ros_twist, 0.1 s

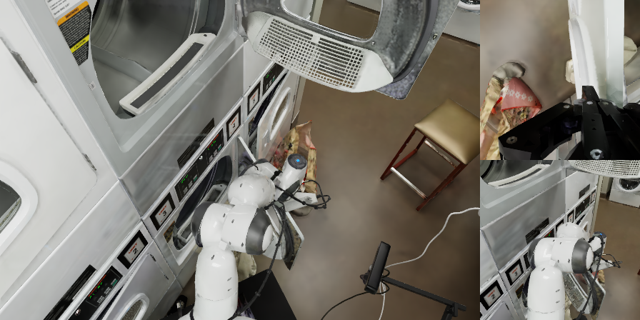R 392 -470 870, 5 -1 -100, 13 99 0, 0. Camera -129 -7 2260, 48 -23 -84, -43 -90 0

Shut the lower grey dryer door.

twist: {linear: {x: -0.002, y: 0.083, z: -0.001}, angular: {x: 0.13, y: -0.14, z: 0.08}}
gripper: {position: 0.000}
